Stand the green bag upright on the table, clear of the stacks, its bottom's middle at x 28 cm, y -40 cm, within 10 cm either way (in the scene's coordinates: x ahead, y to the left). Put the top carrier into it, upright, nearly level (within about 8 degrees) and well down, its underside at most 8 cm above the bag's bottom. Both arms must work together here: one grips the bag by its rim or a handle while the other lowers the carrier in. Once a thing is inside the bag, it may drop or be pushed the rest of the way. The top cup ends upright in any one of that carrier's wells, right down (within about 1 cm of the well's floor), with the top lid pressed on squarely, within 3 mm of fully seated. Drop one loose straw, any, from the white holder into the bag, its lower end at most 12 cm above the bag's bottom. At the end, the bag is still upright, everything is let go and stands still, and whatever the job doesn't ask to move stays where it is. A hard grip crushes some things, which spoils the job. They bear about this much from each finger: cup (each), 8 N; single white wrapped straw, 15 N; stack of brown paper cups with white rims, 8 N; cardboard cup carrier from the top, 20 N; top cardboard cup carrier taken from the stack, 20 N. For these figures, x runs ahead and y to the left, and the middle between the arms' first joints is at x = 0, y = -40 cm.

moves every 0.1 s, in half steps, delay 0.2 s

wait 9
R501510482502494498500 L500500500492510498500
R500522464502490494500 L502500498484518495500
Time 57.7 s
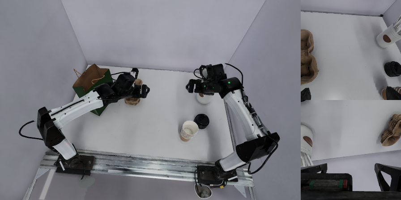C557 R565675382474581553404473495093 L495676379552561560585464463093

R502532442504482492500 L502500498478526493500
R498520432513476491500 L504492500475528491500
R494508438518474493500 L510486497479530491500
R490508438520470493500 L511486491479532491500
R488514443519470491500 L511488489479532491500
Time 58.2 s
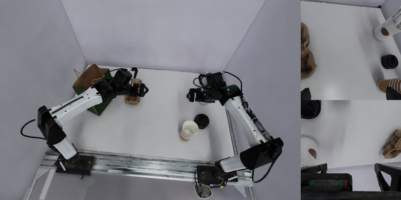C557 R567685372475585547403477491093 L494677380557566549582458461093

R488524443517470489500 L509488489479532491500
R490528438515470489500 L509488489481528491500
R492524440517470489500 L509486489484526493500
R494526442517470491500 L507486488486524493500
R494528440515470489500 L507486492492520493500
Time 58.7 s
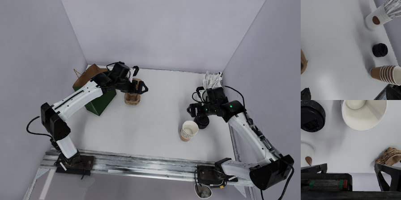C557 R566691357473584546405483474093 L495678379566569531574449456093

R494528440515472489500 L504486492496514494500
R493528444515472489500 L504486494498510496500
R494516466513480491500 L506484498500508496500
R497512476512484493500 L504484502502506496500
R497510482512486493500 L504484504502504496500
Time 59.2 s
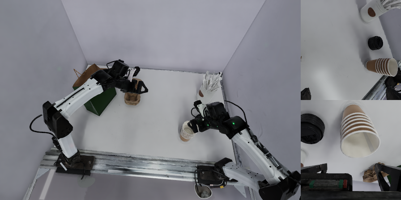C557 R566699342470584544410490458093 L495678378569570522570445454093

R497518476510486493500 L502486504
R497512478510488493500 L502490504
R497506484510490495500 L500496502
R498504494508492496500
R500508494506494496500
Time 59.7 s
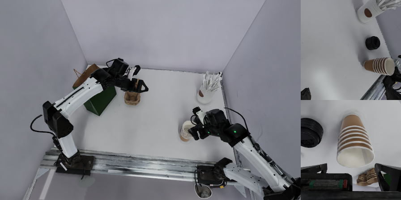C557 R565702336469584545413494451093 L496675378570568521568444452093

R498508494506492496500
R497508490506492496500
R497506488506492496500
R498504492506494496500
R500504496504494496500
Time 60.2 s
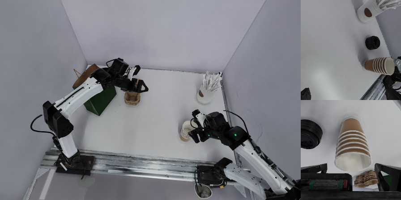C557 R565704334469584545415496448093 L496676378570568521568444452093

R500504500
hold
hold
hold
R494520508 L483484487504500502500
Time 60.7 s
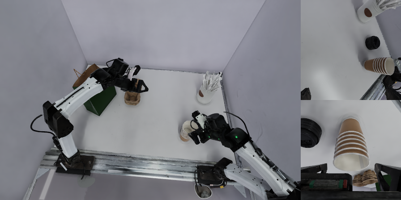C557 R565703333468583545416497446093 L496676378570568521568444452093

R487536517 L464468476506498504500
R478536527 L431436452512498507500
R470524540 L400402432519496511500
R465506546508500506500 L371382420525494515500
R465498548508500506500 L355384417527494518500
